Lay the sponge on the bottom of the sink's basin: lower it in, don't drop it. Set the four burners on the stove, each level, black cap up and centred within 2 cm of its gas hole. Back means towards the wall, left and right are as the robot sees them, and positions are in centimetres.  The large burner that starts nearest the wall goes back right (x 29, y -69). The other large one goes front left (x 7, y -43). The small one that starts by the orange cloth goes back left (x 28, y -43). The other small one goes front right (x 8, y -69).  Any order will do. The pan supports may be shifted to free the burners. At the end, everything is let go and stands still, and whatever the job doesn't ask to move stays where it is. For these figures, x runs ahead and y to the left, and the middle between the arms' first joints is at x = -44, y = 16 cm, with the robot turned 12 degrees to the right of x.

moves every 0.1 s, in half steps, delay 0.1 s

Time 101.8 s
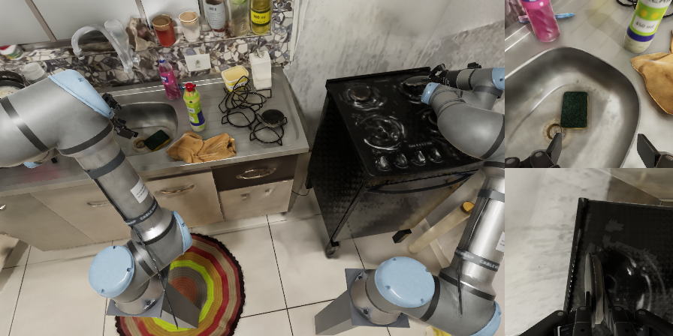C557 R682722504469565570528576442018 L375735453538584538570500429087

R501546496
R501546496
R501538496
R501530496
R500520494497500500514
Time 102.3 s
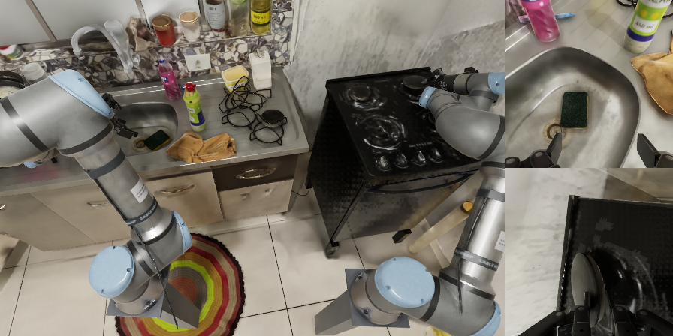C557 R682727504469565570528576441021 L375735453538584538570500429087

R500516494497500500514
R502510491497500500514 L500500500500500500460
R505504488497500500514 L500500500500500500460
R506496484497500500512 L500500500500500500460
R509488481
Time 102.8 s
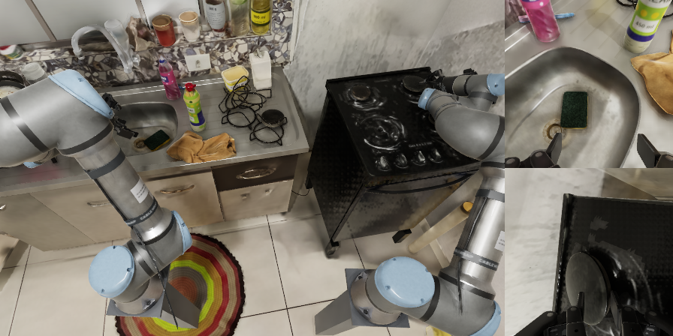C557 R682729503469565569528576441034 L375735453538584538570500429084

R511480478 L500500500500500500460
R511478478 L500500500500500500460
R511478478 L500500500500500500460
R509480481 L500500500500500500460
R508480485 L500500500500500500460
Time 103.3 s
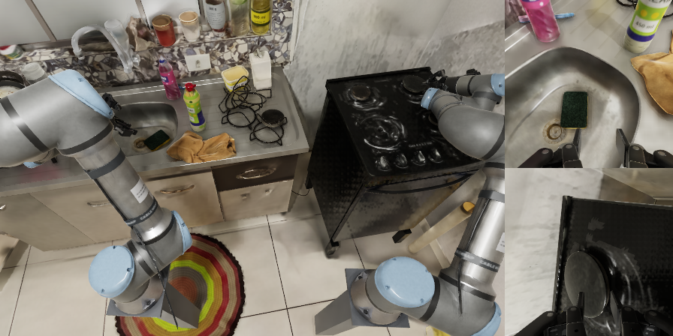C557 R683727501469566568528575440034 L375735453538584538570500429039

R506480487 L500500500500500500467
R505480491 L500500500500500500483
R505480491 L500500500500500500492
R504480493 L500500500500500500494
R504482493
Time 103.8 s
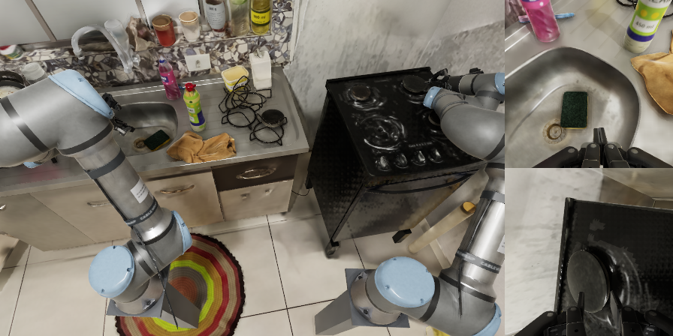C557 R684725499469566568528575440034 L375735453538584538570500429001

R502484494
R502486494500500500519
R503488497500500500519
R503488497500500500519
R503488497500500500519
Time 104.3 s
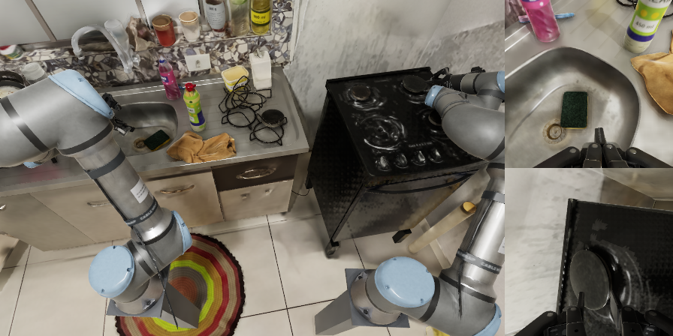C557 R684723499469566568528575440040 L375735453538584538570500429000

R503486497502500501507
R503486497
R503486497
R503486497
R503486497
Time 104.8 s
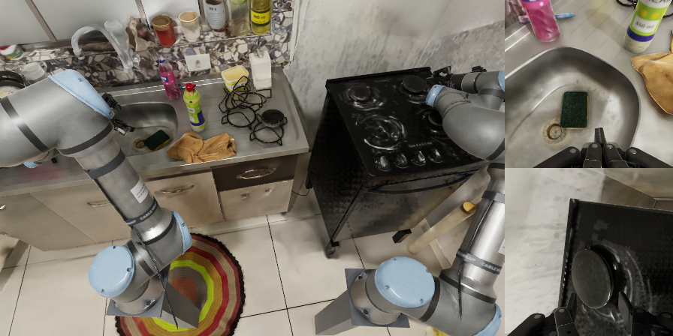C557 R684722499468566569527576441053 L375735453538584538570500429000

R503486497
R503488497
R503488497
R503490497
R503492497
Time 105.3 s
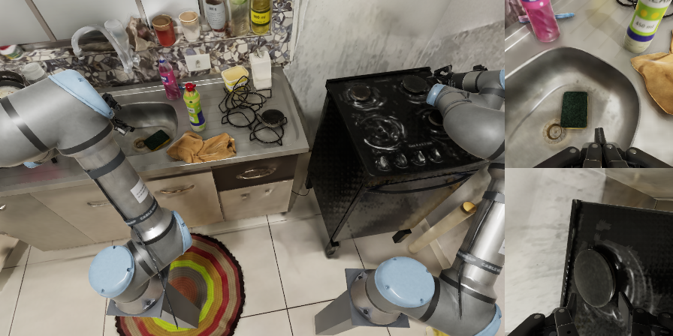C557 R684720498468565569527576441053 L375735453538584538570500429000

R501494498
R501494498
R501496498
hold
hold
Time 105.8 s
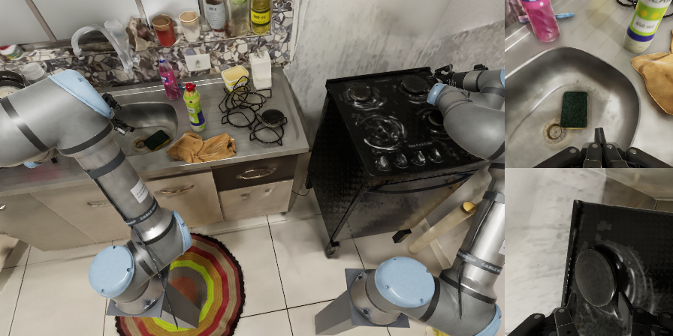C557 R684720498468565569527576441053 L375735453538584538570500429000

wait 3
R483500507498496499500
R439496524495484496500
R372490545492466493500
R297480564489446491500
R230470571488430489500
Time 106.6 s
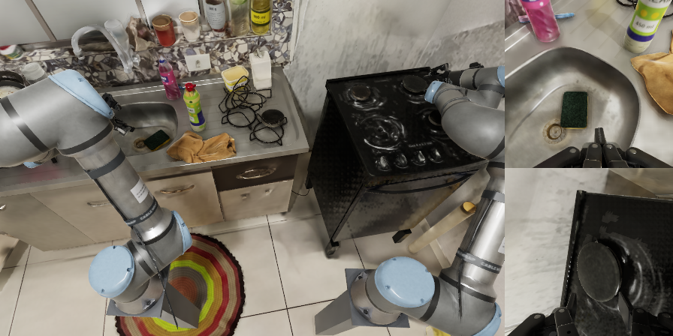C557 R678719500465567566531574441053 L375735453538584538570500429000

R273474555490440494500
R242468547490434494500
R226462533491430495500
R280468522494444495500
R271464512494440495500
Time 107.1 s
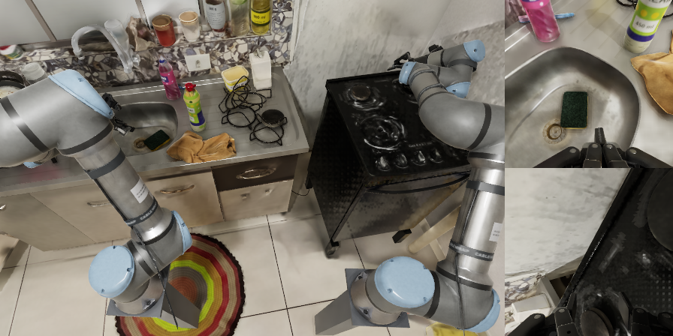C557 R641715509449572547553569451053 L375735453538584538570500429000

R292466503495446496500
R324470500497454497500
R374476498498466499500
R422484498498480499500
R457490500500488500500
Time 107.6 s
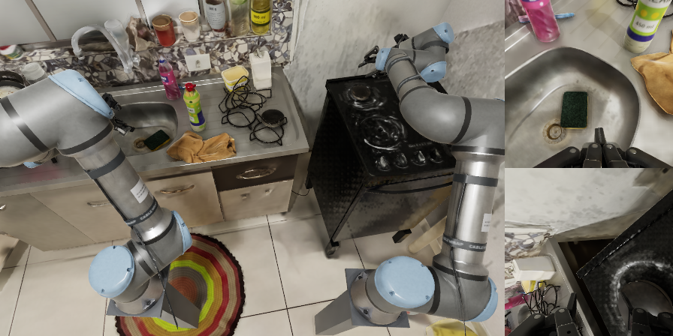C557 R613711509440574531565567464053 L375735453538584538570500429000

R479494500
R489496501
R494498500
R496498502
hold
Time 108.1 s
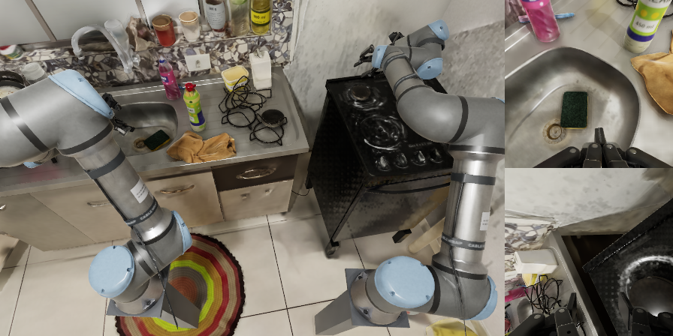C557 R609710509439574528566567467053 L375735453538584538570500429000

hold
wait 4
R467520498497492500500
R382562489496470499500
R267616468493438499500
R281608467494442500500
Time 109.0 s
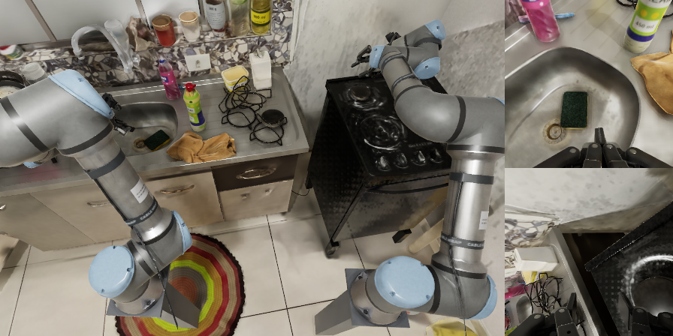C557 R606711509438574527567567468053 L375735453538584538570500429000

R203642438493420502500
R271610448495438503500
R221632417493424505500
R290600432493442505500
R271608412493436508500
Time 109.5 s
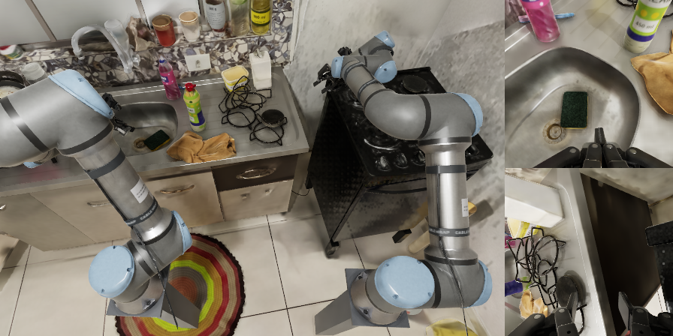C557 R565731502433574499574567493053 L375735453538584538570500429000

R303594415495446506500
R354570433496458505500
R405546454497474503500
R449526473499486502500
R475514486499492502500
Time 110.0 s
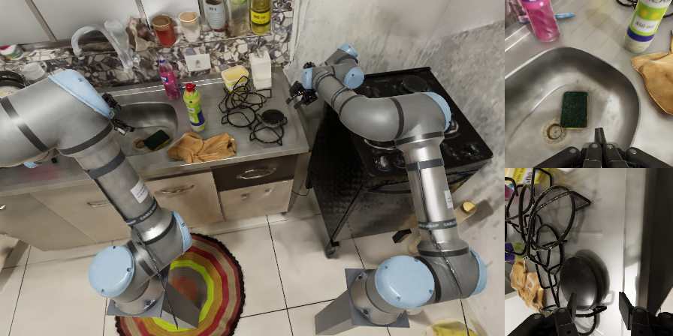C557 R540742492433572481572569510053 L375735453538584538570500429000

R488508492
R494506495
R497502497
R500502500
hold
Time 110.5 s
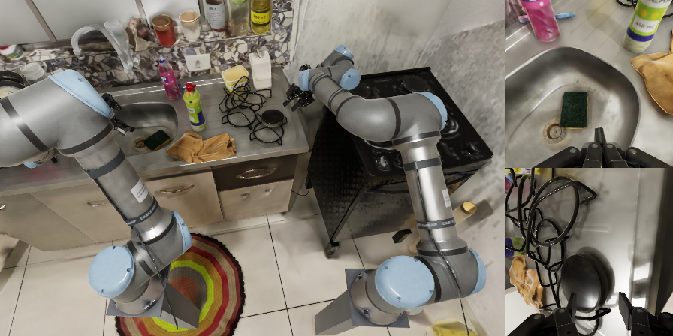C557 R536744490434572478571569512053 L375735453538584538570500429000

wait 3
L523500504500506503500
L580500512502518507500
L664500519504538517500
L755496519509558526500
L723496516509552524500
L774492501513564528500
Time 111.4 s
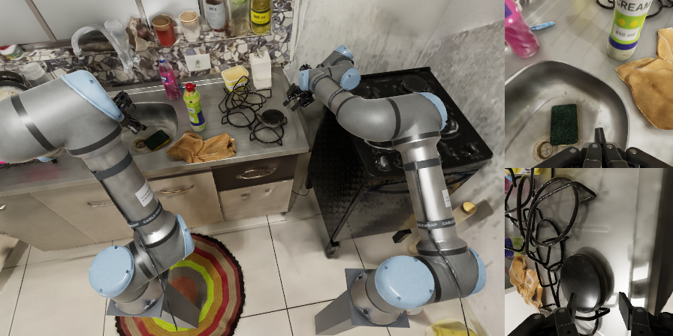C557 R537744490434572478571569512053 L391735455538586534560505420000

L704494496511548521500
L747490480513558525500
L768488462517562526500
L717490465514550520500
L713488455515548519500
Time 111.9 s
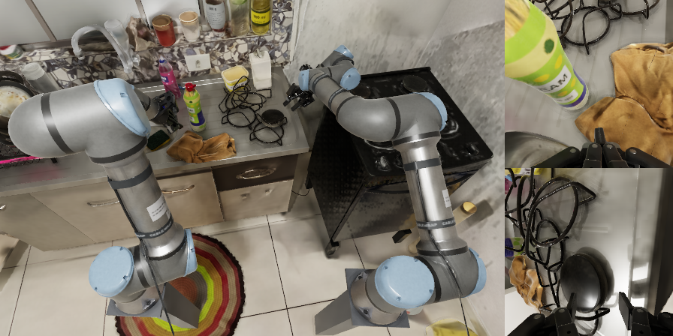C557 R537744490434572478571569512053 L428734454537589529533516407000

L666490457512538516500
L617492467509528511500
L574494477506518508500
L540496488505510504500
L518498495
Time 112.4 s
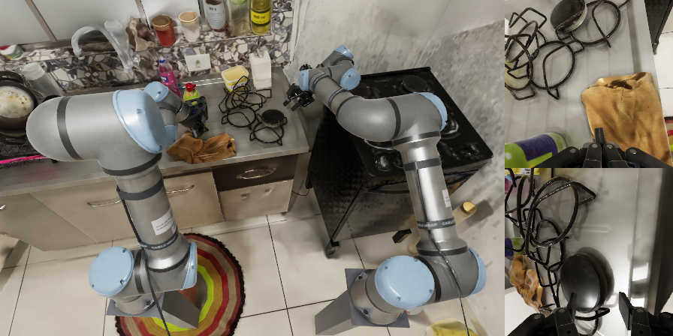C557 R537744490434572478571569512053 L451733449535590527513524404000

L508498497
hold
hold
hold
hold
